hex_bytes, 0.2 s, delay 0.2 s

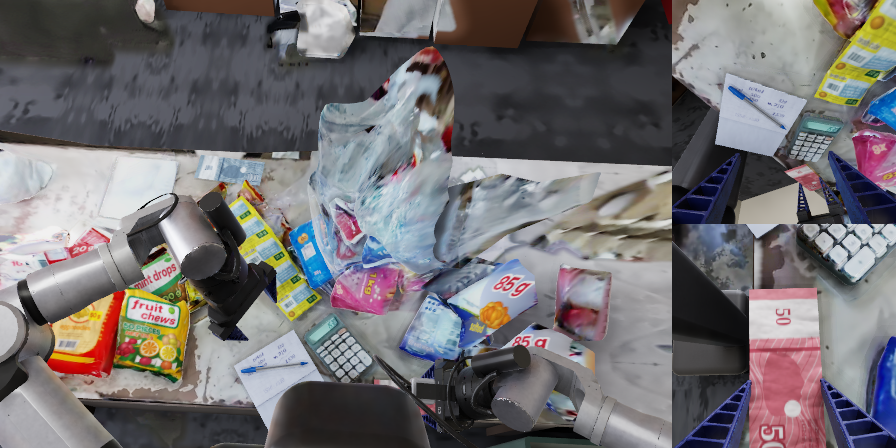R 176 1082 127, -50 87 3, 4 -1 100, 64. L -137 953 255, 21 97 -15, 56 0 83, 84. Camera 1100, 1 91 42, 100 -1 0

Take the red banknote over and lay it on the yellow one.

7CA8037F18008008007A88008008008008008002E7
